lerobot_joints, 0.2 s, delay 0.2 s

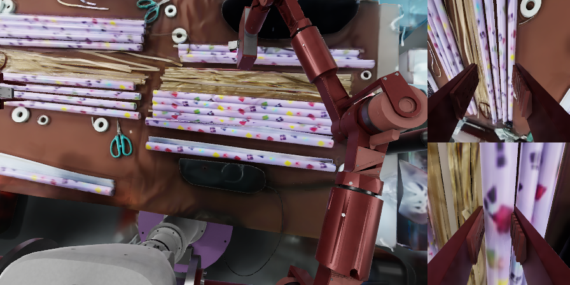R joints 10 77 -1 -38 97 85 -66, 713 -234 78, 0 14 -99, 100 2 1, 23. L joints -2 46 -42 -117 -81 119 32, 476 404 255, 30 2 -95, -95 9 -30, 35. Base. Camera 290 -211 820, 14 6 -99, 8 -100 -5
{"right_j1.pos": 10.3, "right_j2.pos": 77.0, "right_j3.pos": -1.2, "right_j4.pos": -38.4, "right_j5.pos": 97.5, "right_j6.pos": 84.7, "right_j7.pos": -66.2, "right_grip.pos": 25, "left_j1.pos": -1.7, "left_j2.pos": 45.7, "left_j3.pos": -41.9, "left_j4.pos": -116.6, "left_j5.pos": -80.6, "left_j6.pos": 118.6, "left_j7.pos": 32.4, "left_grip.pos": 38, "forward.pos": 0.0, "left.pos": 0.0, "turn_left.pos": 0.0}

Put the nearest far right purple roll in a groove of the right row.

{"right_j1.pos": 10.3, "right_j2.pos": 75.8, "right_j3.pos": -1.0, "right_j4.pos": -48.8, "right_j5.pos": 96.5, "right_j6.pos": 84.4, "right_j7.pos": -56.1, "right_grip.pos": 13, "left_j1.pos": -1.7, "left_j2.pos": 45.7, "left_j3.pos": -41.9, "left_j4.pos": -116.6, "left_j5.pos": -80.6, "left_j6.pos": 118.6, "left_j7.pos": 32.4, "left_grip.pos": 37, "forward.pos": 0.0, "left.pos": 0.0, "turn_left.pos": 0.0}
